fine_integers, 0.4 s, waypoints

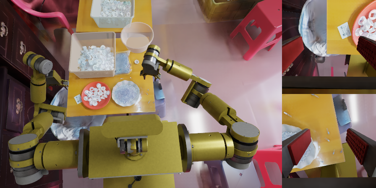R 460 -107 135, 2 0 -100, -25 -97 -1, 59. L 402 446 182, -3 2 -100, 2 -100 -2, 83. Camera -41 -17 1286, 33 -2 -94, -6 -100 0
46037,-10657,13535,-31136,3898,-253,5943,40153,44608,18169,-31227,-304,405,8300

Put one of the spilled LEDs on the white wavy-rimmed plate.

44790,-10254,10688,-31355,2112,-399,4372,40252,44607,18367,-31223,-295,407,8300
